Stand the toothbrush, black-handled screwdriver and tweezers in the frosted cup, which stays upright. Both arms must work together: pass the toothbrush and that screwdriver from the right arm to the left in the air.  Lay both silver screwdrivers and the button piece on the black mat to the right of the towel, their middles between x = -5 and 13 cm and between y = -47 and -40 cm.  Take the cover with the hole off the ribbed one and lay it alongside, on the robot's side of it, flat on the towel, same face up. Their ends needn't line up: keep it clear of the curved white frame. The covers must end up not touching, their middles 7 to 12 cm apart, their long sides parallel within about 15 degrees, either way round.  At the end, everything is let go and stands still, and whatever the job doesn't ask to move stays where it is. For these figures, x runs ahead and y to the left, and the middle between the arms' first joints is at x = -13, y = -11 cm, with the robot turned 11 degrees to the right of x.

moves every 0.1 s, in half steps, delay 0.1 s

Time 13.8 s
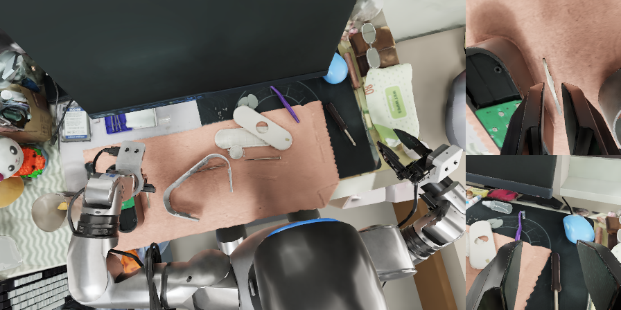C585 R581638271443525578581504558041e582647205 L443669249494599510599507491013e445610210

L508496494499492498500e501496497
L507498495499494498500e501498497
L505500497e501498497
Le501498497
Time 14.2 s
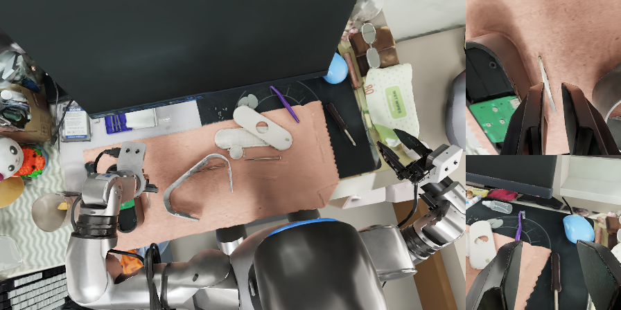C585 R581638271443525578581504558041e582647205 L444668249493599510600507494013e445610209

hold
hold
hold
hold
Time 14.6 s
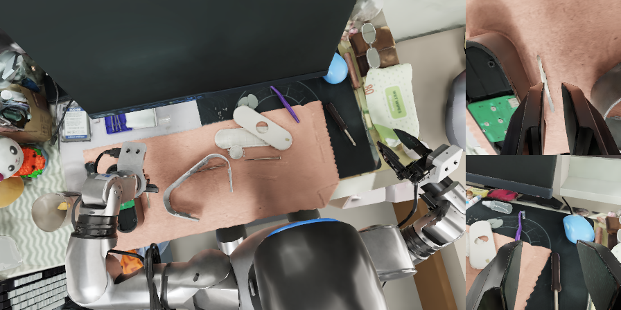C585 R581638271443525578581504558041e582647205 L444668249494599510600507494013e445610209

hold
L493522500498496504500e499512506
L480568499492488510500e501540519
L472610490485484517500e503566529
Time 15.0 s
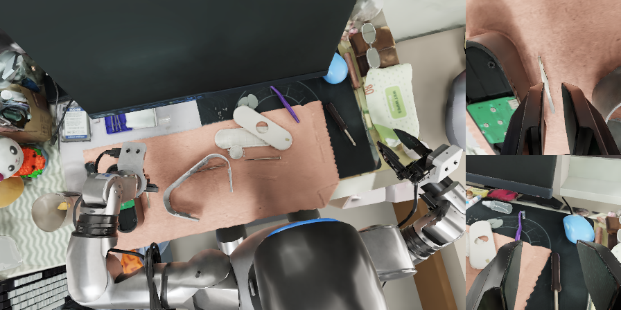C585 R581638271443525578581504558041e582647205 L444671249493599509600508496013e445611210

L470604484485486520500e507562524
L475556488491492516500e505534511
L484518494497498509500
L494508495
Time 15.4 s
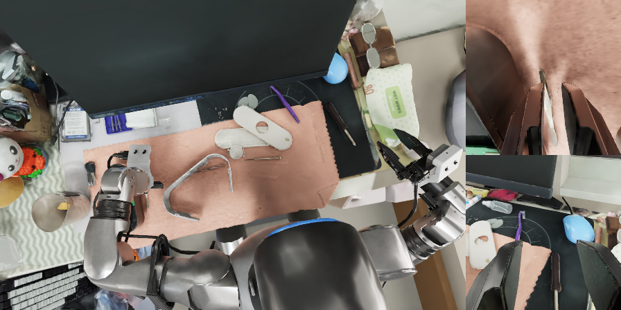C585 R581638271443525578581504558041e582647205 L440685248484599502599516502013e446619214

L500508493
L503508493
L503508493
L503508493
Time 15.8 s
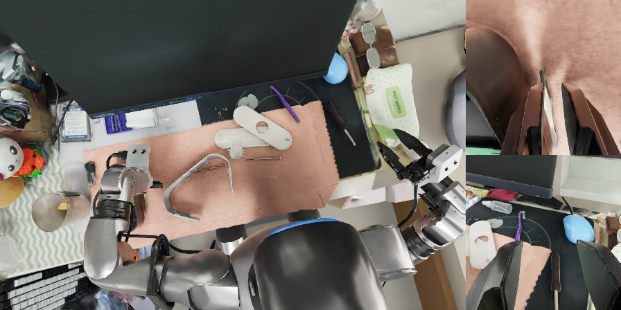C585 R581638271443525578581504558041e582647205 L439685248483598502598517502013e446620214

L504508492
L504508492
L508506494
L510506493
L515506494
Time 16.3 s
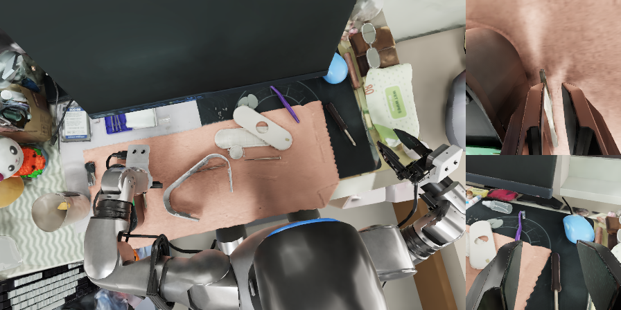C585 R581638271443525578581504558041e582647205 L439685248481598502598518502013e446620214

L521506495
L519506496
L522504497497502495500
L523506499498502494500
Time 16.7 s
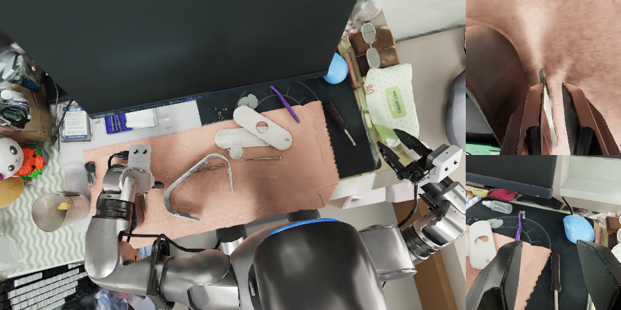C585 R581638271443525578581504558041e582647205 L440685248479598501598521503013e446620214

L524504500498502494500
L524504500498502494500
L524504500498502494500
L526506502500502493500
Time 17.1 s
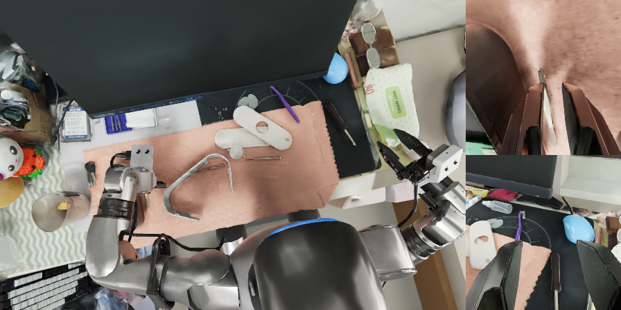C585 R581638271443525578581504558041e582647205 L441685248479598501598521503013e446621214

L526506502500502493500
L523504501500502493500
L520500501498502494500
L517494500498502494500
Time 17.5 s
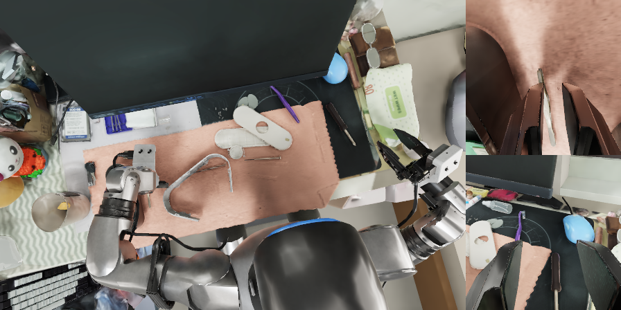C585 R581638271443525578581504558041e582647205 L442685248480598501598520503013e446621214

L513490498498502494500
L506486501
L502488503
L503492505
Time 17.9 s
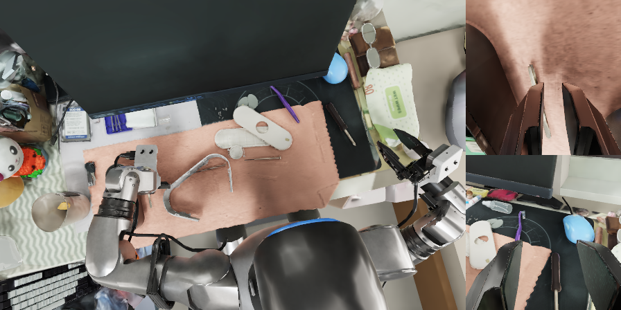C585 R581638271443525578581504558041e582647205 L444684247483599499598517503013e446620214

L501494504
L502494506
L502494506
L501494504
L502496503
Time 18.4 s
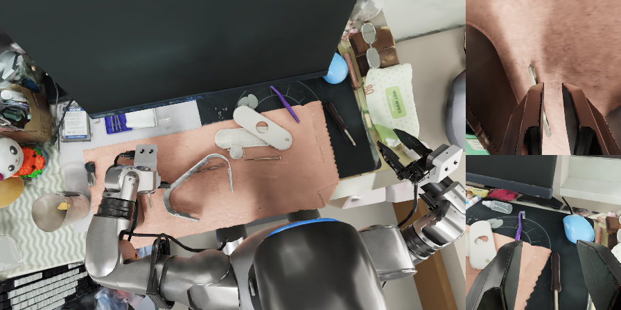C585 R581638271443525578581504558041e582647205 L444683247483599500598517502013e446620214

L502498503
hold
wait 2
L492500498500498500500e499498498
L475502495500490500500e499496496
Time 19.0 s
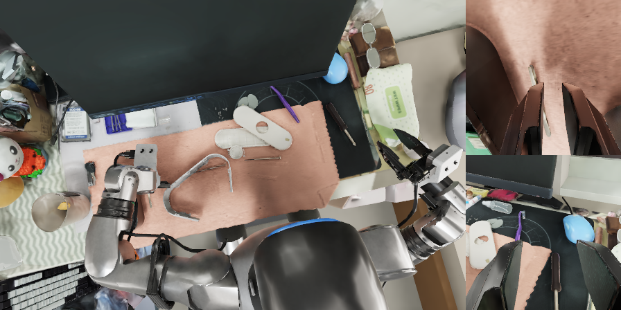C585 R581638271443525578581504558041e582647205 L445683248484599500599516502013e446620214

L465502492501486502500e498496494
L469500494501490504500e498496494
L485502496
L491502497
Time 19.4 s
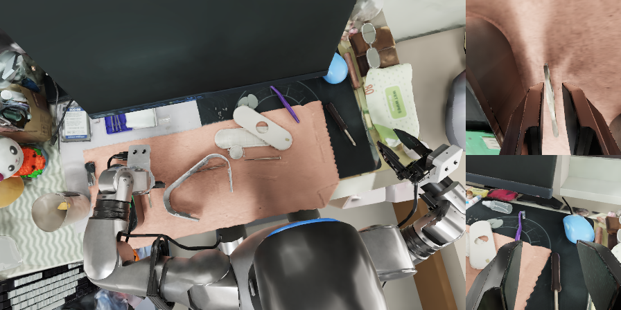C585 R581638271443525578581504558041e582647205 L442683247484599500598516507013e446619214

L493502497
L493502497
L493500497
L495502496
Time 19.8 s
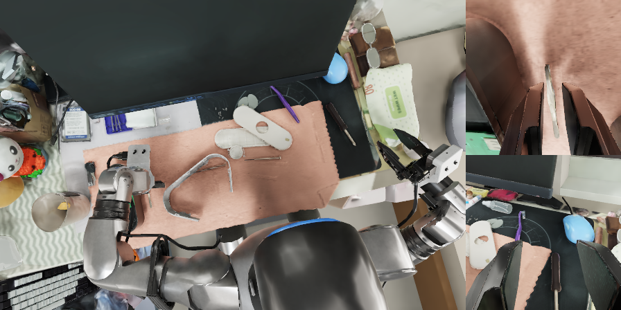C585 R581638271443525578581504558041e582647205 L441683247483599500598517508013e446619214

L498502497
hold
hold
hold
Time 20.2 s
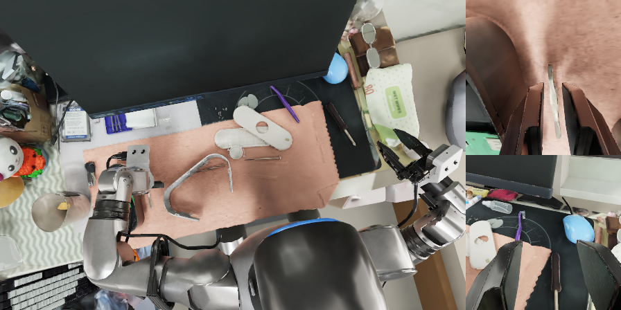C585 R581638271443525578581504558041e582647205 L441683247483599500598517508013e446619214

L499504498e500502500
L497514499e501506502
L500518500e501508502
L503514501e501508502
L503506501
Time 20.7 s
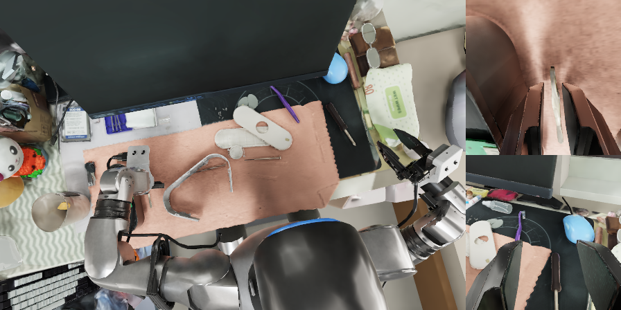C585 R581638271443525578581504558041e582647205 L440685246482598499598518508013e446620214

hold
L504502502
L504502502
L504502502
L504502502
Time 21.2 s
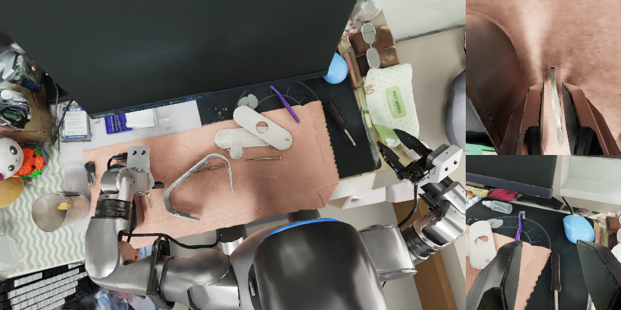C585 R581638271443525578581504558041e582647205 L440685247482598499598518508013e446620214

L504502502
hold
L503502501501500497486
L503500501501500497486
L500500500500500500495
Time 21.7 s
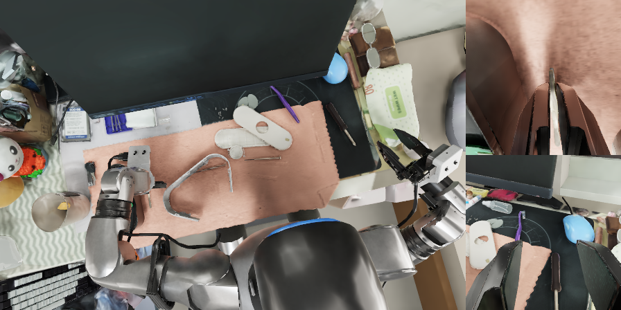C585 R581638271443525578581504558041e582647205 L441686247483599500598517508005e446620214

L499500498500500500495
L499500498500500500495
hold
hold
hold
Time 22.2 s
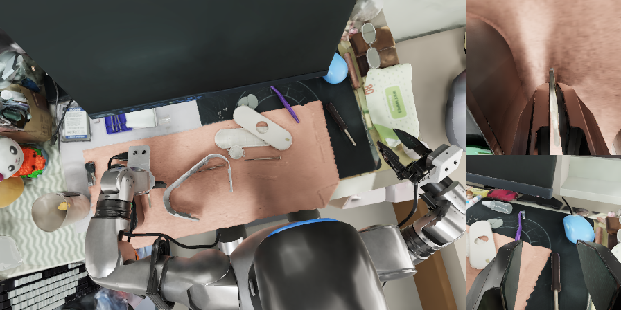C585 R581638271443525578581504558041e582647205 L441686247484599500598516508005e446619213

hold
L498494501e499496498
L502476506504502495495e497486495
L508452512510506486495e495470489
L515424519515510480495e495454482
L522408521517514476495e497448478
L526400513517516476495e499446474
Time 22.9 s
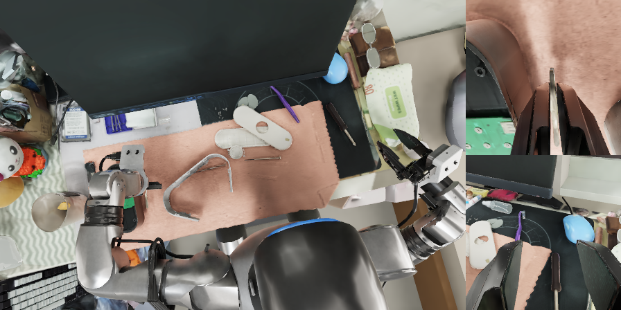C585 R581638271443525578581504558041e582647205 L442675248493600507600506505005e446613211

L531402503514518478495e502446472
L532408497512516482495e506452474
L530426494509514484495e507462478
L521452495505510489495e505476487
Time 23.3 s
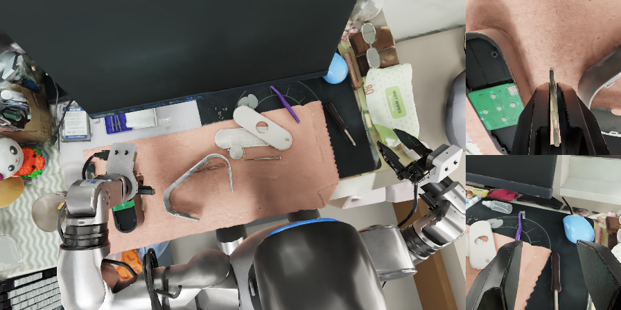C585 R581638271443525578581504558041e582647205 L446660248506599513600495497005e446605207

L512474499504506495495e503490493
L506490501
L501494502
L501492504
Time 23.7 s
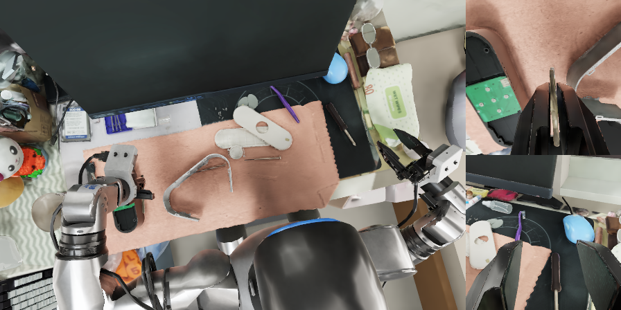C585 R581638271443525578581504558041e582647205 L447657247508599514600493494005e446603205

L501494504
L501494504
L499496503
hold
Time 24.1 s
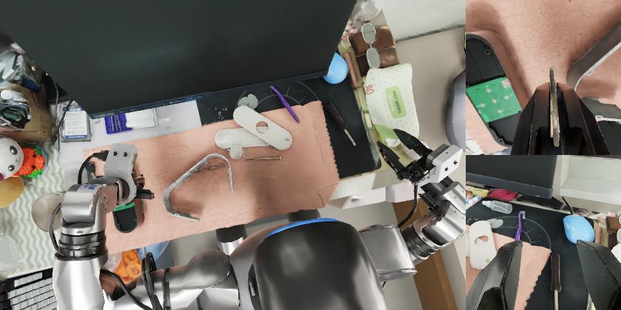C585 R581638271443525578581504558041e582647205 L448656248508599514600492494005e446603205

hold
hold
L499498503e500500500
L498498511506498501496e498502501
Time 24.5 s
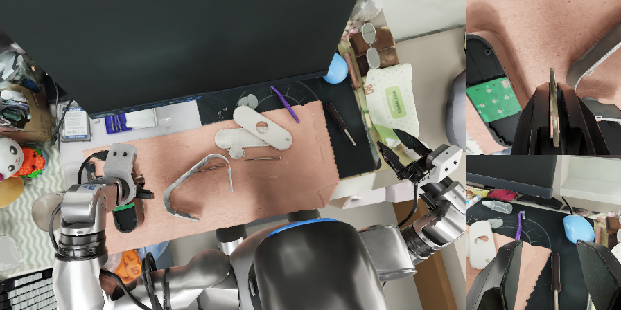C585 R581638271443525578581504558041e582647205 L448656248508599515600492494005e446603205

L495502518509498499496e498508501
L496500532515498497496e498512504
L491490550525496497496e496516505
L484488555529494500496e497518502
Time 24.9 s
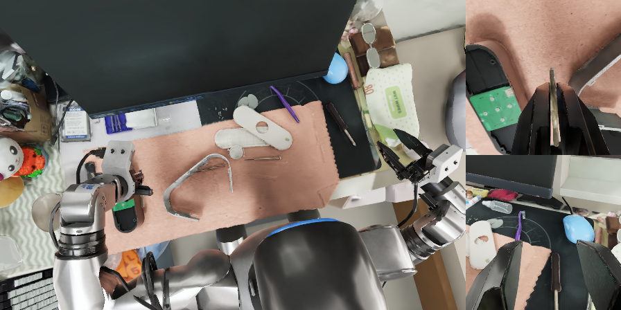C585 R581638271443525578581504558041e582647205 L446656252509597522600492495005e446605206

L479486558533492499496e497522499
L472478565538490498496e497524499
L462472565542486498496e498526497
L452470557543482499496e499528491
